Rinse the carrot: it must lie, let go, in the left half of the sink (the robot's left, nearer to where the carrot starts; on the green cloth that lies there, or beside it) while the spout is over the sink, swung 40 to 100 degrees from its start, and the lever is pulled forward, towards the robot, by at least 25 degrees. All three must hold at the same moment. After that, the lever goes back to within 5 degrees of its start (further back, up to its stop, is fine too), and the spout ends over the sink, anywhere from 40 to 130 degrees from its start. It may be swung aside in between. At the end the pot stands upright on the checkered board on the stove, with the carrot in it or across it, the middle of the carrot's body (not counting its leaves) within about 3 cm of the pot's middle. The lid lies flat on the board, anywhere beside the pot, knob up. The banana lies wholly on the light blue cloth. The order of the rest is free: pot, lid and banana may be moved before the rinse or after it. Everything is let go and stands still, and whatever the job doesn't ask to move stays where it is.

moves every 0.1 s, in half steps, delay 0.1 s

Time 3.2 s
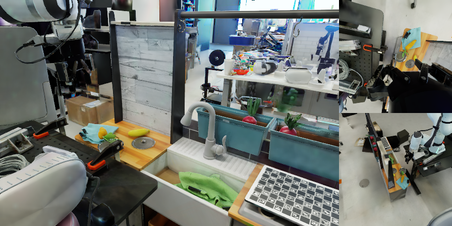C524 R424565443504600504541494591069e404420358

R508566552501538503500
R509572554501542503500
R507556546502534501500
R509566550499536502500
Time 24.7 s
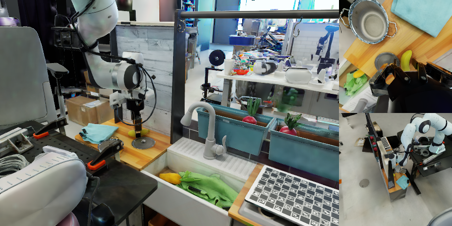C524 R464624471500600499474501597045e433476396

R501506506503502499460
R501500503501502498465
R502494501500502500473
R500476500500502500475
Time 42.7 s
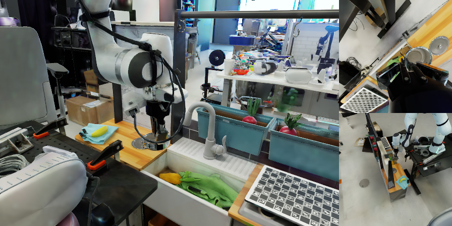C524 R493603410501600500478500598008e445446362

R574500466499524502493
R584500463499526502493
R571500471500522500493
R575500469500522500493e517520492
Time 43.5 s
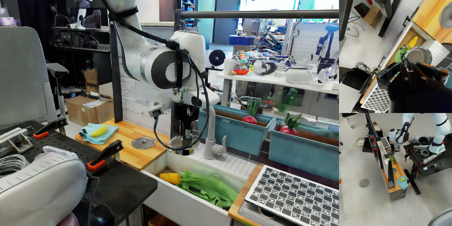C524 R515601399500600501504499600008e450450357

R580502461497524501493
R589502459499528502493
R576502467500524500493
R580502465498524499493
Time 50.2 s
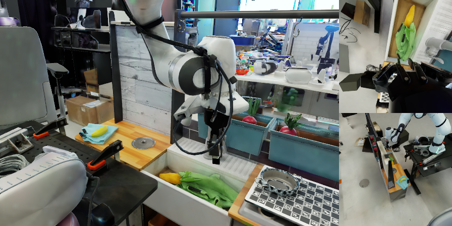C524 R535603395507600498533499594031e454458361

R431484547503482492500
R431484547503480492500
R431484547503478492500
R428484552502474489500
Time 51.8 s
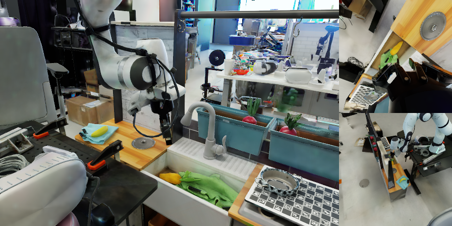C524 R498606429517599503491499600036e436453381

R444484546503482492500
R442486550503482492500
R441488554504482491500
R435490560506480492500
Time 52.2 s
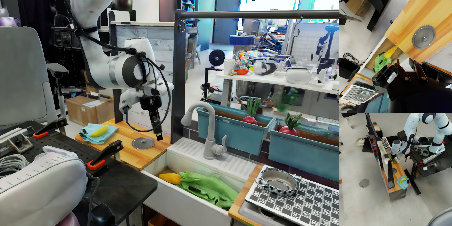C524 R489606437519598503482500598036e430453387

R444492549505482493500
R442496553505480493500
R444498554506478492500
R443500558506478492500
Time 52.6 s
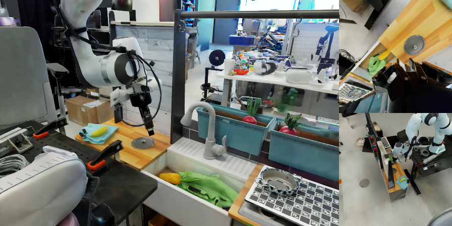C524 R481606444521598505474501597036e425453390

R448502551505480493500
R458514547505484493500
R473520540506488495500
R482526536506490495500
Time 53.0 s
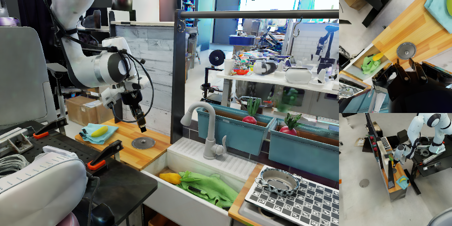C524 R472607451523597507465502594036e419454395

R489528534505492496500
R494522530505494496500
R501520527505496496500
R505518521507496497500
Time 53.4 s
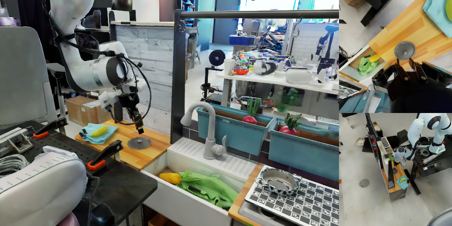C524 R470610454523597507463502593036e418457397

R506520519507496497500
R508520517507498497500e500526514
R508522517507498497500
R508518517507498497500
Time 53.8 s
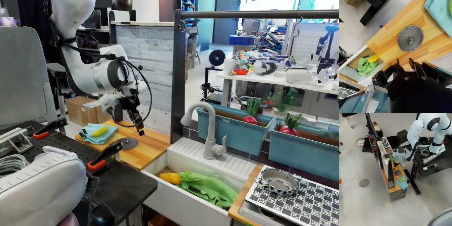C524 R471613454524597507462502593036e418459398

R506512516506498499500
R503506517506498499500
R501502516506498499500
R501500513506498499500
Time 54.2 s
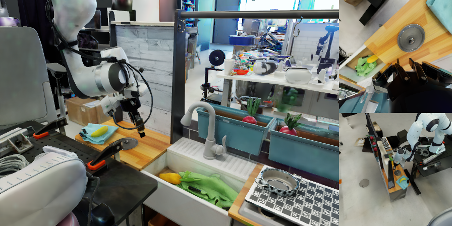C524 R472614455524597507462503593036e418461399

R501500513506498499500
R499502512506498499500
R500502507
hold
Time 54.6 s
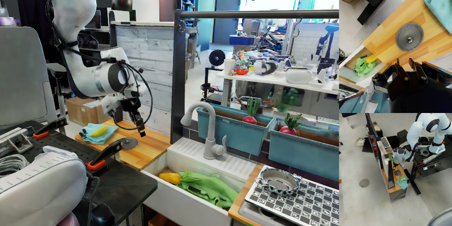C524 R472614456524597509463500593036e418462399

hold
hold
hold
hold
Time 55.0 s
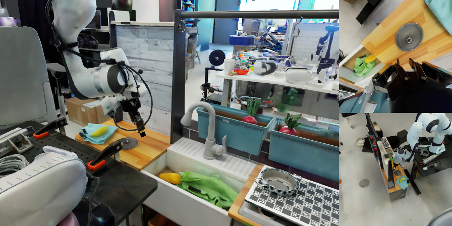C524 R472615456524596510462500592036e418462400

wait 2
R477496499
R455494496
R426492491
R405488486
R415486483
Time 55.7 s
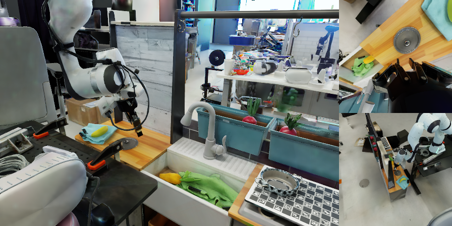C524 R465615457525596511459500591036e413462401

R424480480
R438476477501506503500
R463492480501506503500
R482512483501506503500
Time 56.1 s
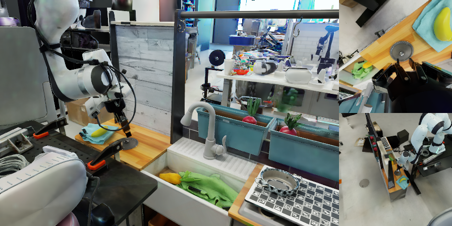C524 R456615457525596511459501591036e407461403

R497528486501508503500
R506542492501508503500
R508550496502506501500
R511552502502506501500
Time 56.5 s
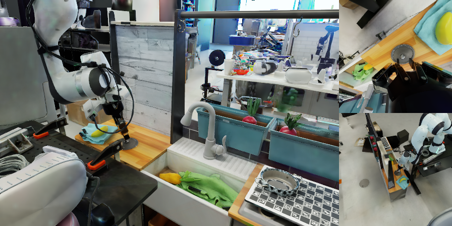C524 R456619455525596510459502591036e406463404

R507540505503506502500
R505526506503506502500
R503514507503506502500
R499506504502508504500
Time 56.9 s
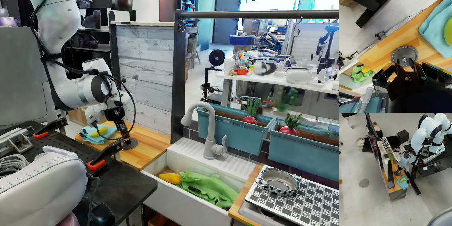C524 R457623455525596510459502591036e407467405

R499502502502508504500
R497502501502508504500
R497502501501506503464
R496502499501504503464
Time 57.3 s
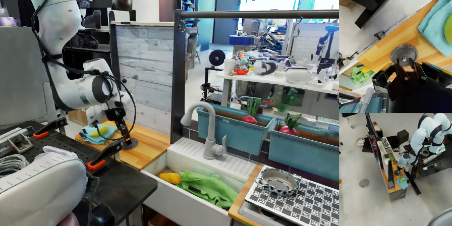C524 R457623456525596510461501592032e408468405

R496502499501502503468
R496502499499500502478
R496498499499498502483
R497496498499498502483
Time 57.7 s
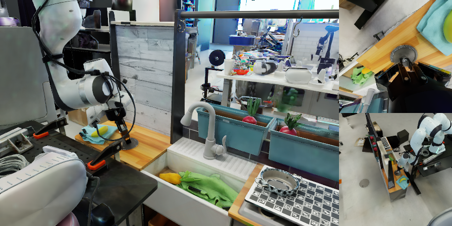C524 R457624456525596510462500593017e408468405

R497476498499498502483
R497458498
R495428497
R495402494
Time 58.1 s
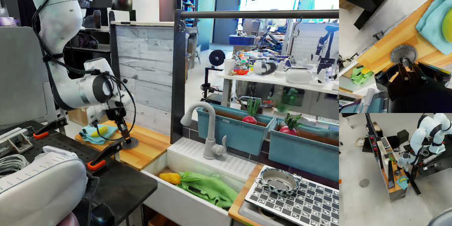C524 R458622457525596512462498593017e408466404

R492396487
R490400479494498501490
R491426474493496500490
R492452470493496500490
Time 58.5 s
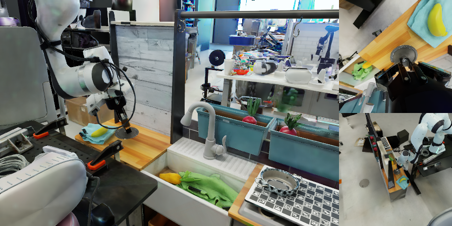C524 R458612460524596513463497593017e408459402

R492472470491496499490
R495482472491496499490
R495484475491496499490
R497482479493494500490
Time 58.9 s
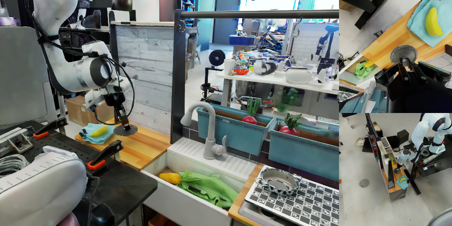C524 R457609458524596512464497593017e408456400

R497482483494496498490
R498482489
R497488493
R497494498
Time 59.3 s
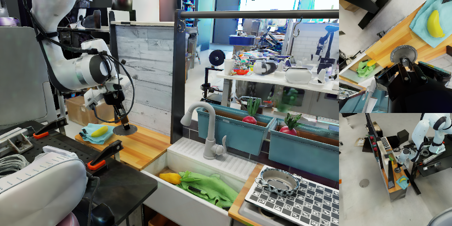C524 R457607456524597510462500593017e407454399

hold
R502504501
R503506502
R503504502
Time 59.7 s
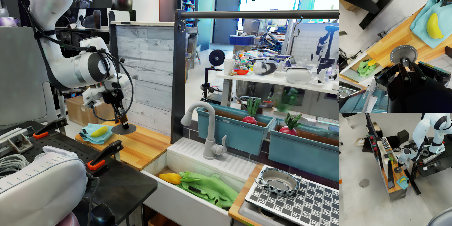C524 R456606455524597509462501592017e407453398

R503504502
R502506504
R502506504
R502506504
R502506504
R518504491
R537502477
R560502461
R577500448
R577498444
R574496444
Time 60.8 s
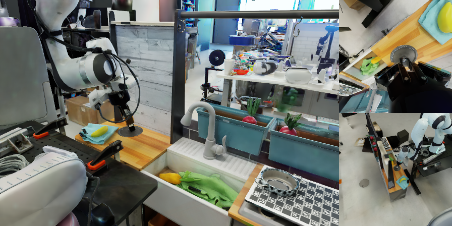C524 R465606450525597507463503593017e411453397

R569494448506496502490
R566492450508496503490
R545490466508498503490
R547488464508498503490
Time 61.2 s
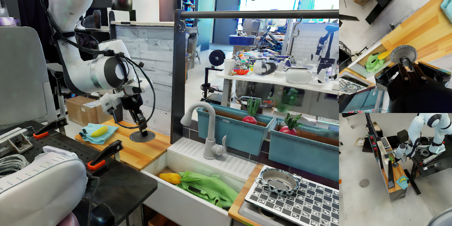C524 R477607440526596507462503593017e419453393

R549486463508498503490
R557484459508498503490
R546482468506498502490
R554480467506498502490
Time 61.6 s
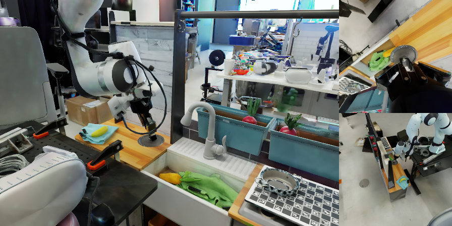C524 R487607432525597507463503593017e427453388

R556480468506498502490
R565482465506498502490
R554484471506498502490
R559484467506498502490
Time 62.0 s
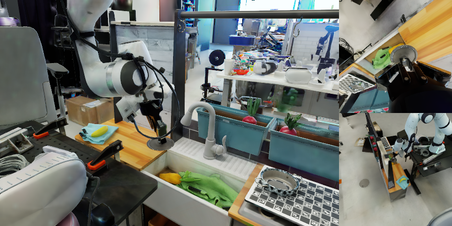C524 R495606426525597507462503593017e433452384

R561484467506498502490
R568484461
R556484471
R560486466
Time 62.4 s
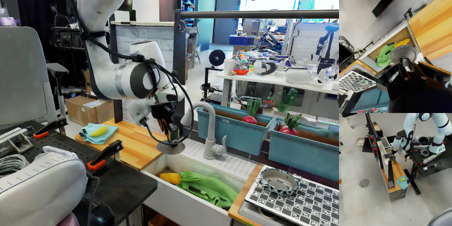C524 R505605419525597509462501592017e440452377

R561488464
R569488460
R559490467
R563492465
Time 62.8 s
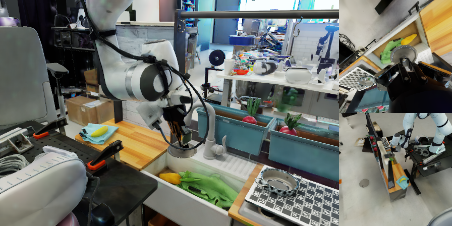C524 R515603411525597509462501592017e446453369

R565494465
R573496460
R562498470
R566502468
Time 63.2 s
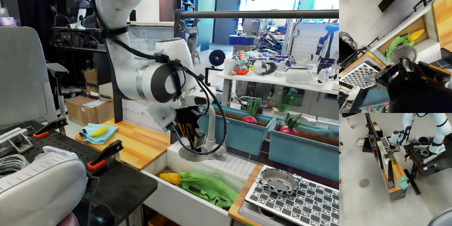C524 R524602404524597509462501592017e450453362

R570502465e532524457
R578502461
R564504471
R566504470
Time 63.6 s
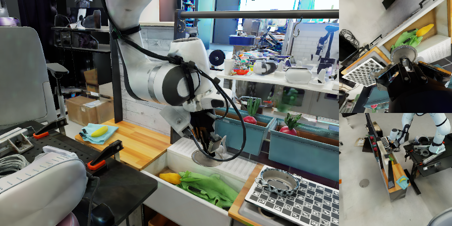C524 R534601397525597508461502592017e454455356

R570504468
R579502462
R568502471
R570502468
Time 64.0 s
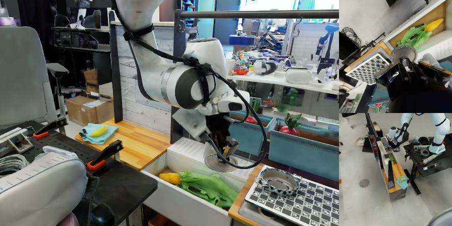C524 R543600390524597508461502592017e457457350

R573504468
R581502463506502502490
R568504471506502502490
R572504469506502502490
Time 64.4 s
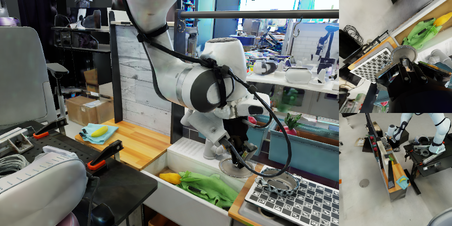C524 R551600384524597508461502592017e460460345

R576504467506502502490
R584502463507502500490
R571502471507502500490
R573504468507504500490
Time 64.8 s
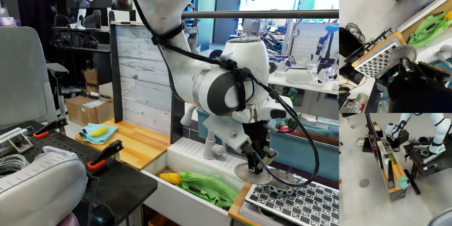C524 R560599377524597508460503592017e463464340

R577504465507504500490
R585502461507502500490
R574502470507502500490
R576504467507502500490
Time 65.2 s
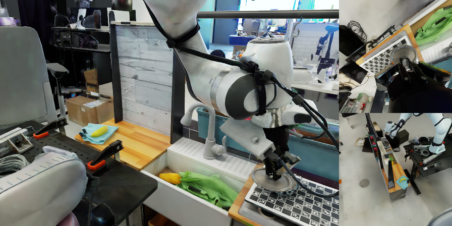C524 R571599369524597508460503592017e465470335

R580504465507504500490
R589504459507504500490
R576504467507504500490
R578510464507502500490
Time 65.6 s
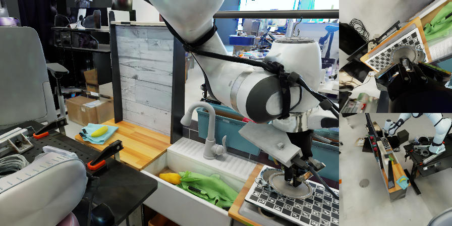C524 R580598362524597507461503592017e467477333

R582518462507502500490
R586520459508502498490
R569520470508504498490
R551536482509504497490
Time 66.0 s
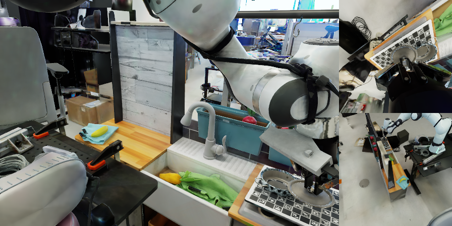C524 R589599356523597507460503592017e468487332

R533548494508504498490
R524552500508504498490
R521546502507504497490
R519538504507504497490
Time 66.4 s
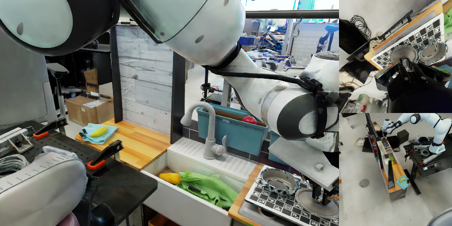C524 R591605355523597508460502592017e469495332

R517530504507504497490
R514524505507502497490
R512522503506502499490
R512516503506504499490
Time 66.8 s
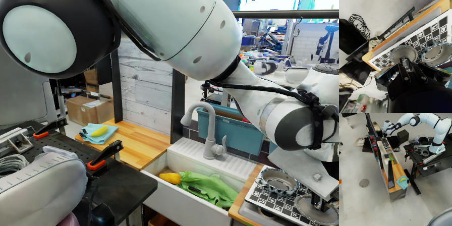C524 R592609355523597508460502592017e468501333

R512514503506504499490
R511512502506504499490
R509508501506504499490
R509504501506504499490
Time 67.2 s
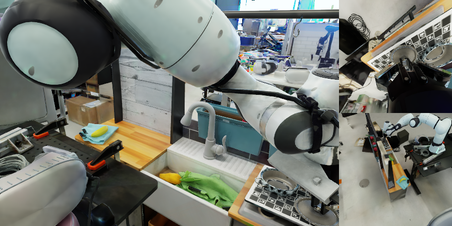C524 R592611355523597508460502592017e468504334

R509500501506502499490
R508498503506502499490
R506498502506502499490
R505500503506504499490
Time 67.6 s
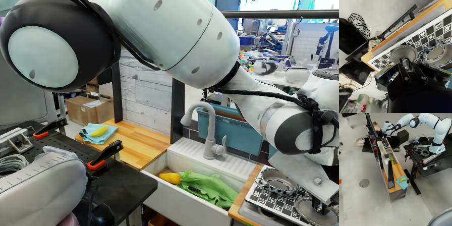C524 R592611355524597508460502592017e468505334

R505500503506504499490
R505502503506504499490
R505500503506504499518
R504500501506502499518
R504500501503502499518
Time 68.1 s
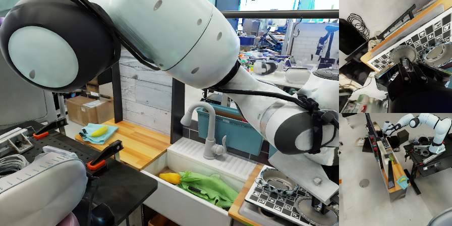C524 R593611356524597509461501592026e468505334

R504502498503500499510e500504507
R501502498
R501502496
hold
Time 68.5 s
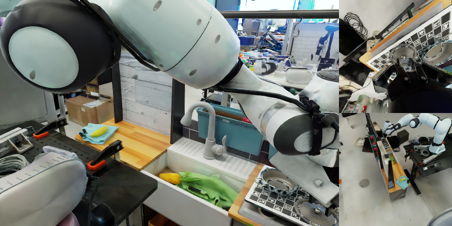C524 R593611356524596512461498592036e468506334

hold
hold
hold
hold
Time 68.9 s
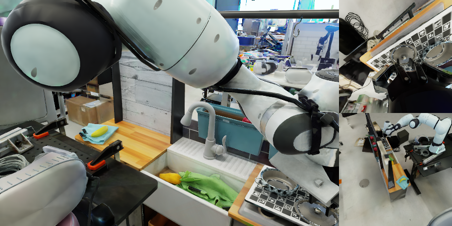C524 R593611356524597510461500592036e468506335

R500476500
R499454502
R484416516502504501500
R467386531502506504500
